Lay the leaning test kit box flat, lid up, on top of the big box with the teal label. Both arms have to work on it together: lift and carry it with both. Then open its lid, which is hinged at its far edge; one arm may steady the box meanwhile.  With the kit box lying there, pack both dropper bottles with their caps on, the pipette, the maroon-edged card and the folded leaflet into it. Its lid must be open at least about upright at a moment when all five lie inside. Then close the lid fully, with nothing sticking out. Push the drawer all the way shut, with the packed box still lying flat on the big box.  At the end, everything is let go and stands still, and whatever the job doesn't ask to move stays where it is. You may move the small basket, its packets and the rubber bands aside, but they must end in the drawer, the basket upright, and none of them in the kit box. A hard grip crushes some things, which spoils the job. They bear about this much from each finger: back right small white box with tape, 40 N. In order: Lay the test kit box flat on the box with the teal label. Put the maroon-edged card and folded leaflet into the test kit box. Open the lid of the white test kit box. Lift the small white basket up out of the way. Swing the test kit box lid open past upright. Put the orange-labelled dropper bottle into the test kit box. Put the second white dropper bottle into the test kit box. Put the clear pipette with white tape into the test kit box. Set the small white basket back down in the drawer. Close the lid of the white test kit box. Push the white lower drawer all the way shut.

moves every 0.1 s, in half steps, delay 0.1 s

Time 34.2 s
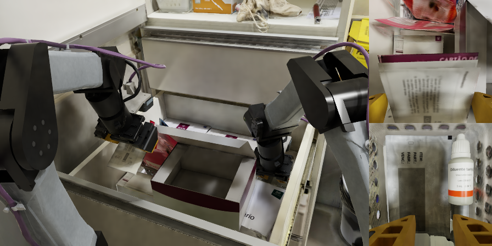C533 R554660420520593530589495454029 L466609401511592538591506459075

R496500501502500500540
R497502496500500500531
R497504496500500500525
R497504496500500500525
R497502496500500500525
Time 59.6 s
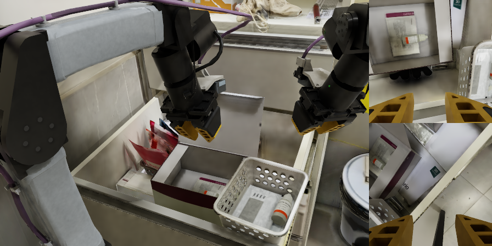C533 R560596384477592531596516522034 L508592378525596509585482450025

R549496477497520510500 L563506459481502493500
R551498477498522512500 L565514457481502491500
R569498473496528513500 L578516453478504489500
R549498477497520510500 L563514461483504490500
R516498484499506508500 L568526467482504486500
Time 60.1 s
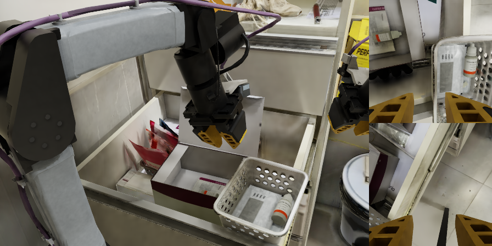C533 R576595381481592534598520501034 L518592371529596500583475450025

R491498491501496506500 L577538469483504482500
R485498494503494506500 L567536477486504484500
R487496494503496506500 L563552473484506486500
R487498494503496506500 L557558474482506486500
R487498494503496506500 L557562470482508486500
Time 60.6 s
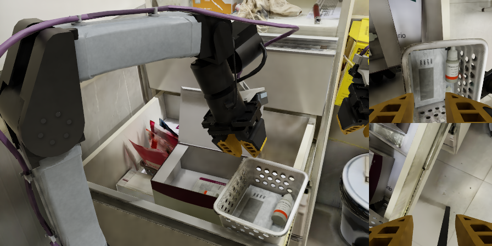C533 R578595380481592534598521499034 L527596368535594495580467450025

R489500495 L547550475484506488500
R494500497 L543542478487506490500
L541536478488506489500
L539540475487506490500
L535542473487506492500
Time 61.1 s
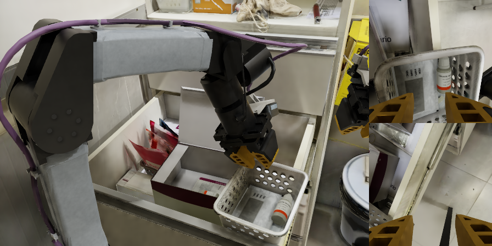C533 R576595379478591534597523501034 L533601366540591490577461450025

L531540476487506494500
L531536478487506494500
L529536476487506494500
L527538474487506494500
L523534475489506495500
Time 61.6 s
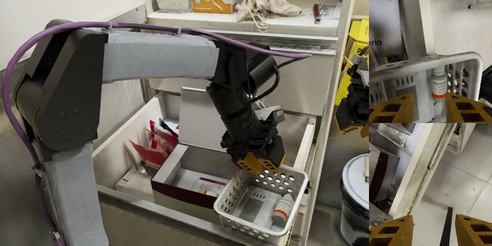C533 R576594379478591534597524501034 L536605365542590487575457450025

L521530477490504497500
L517526478490504497500
L515526478490504497500
L513526478490504499500
L513526478490504499500
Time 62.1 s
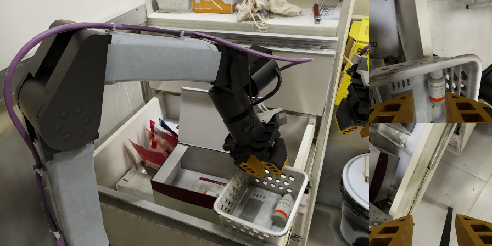C533 R576594379478591534597524501034 L537606365543589486575456450025

L510520483492504499500
L507512489
L503502496
hold
hold
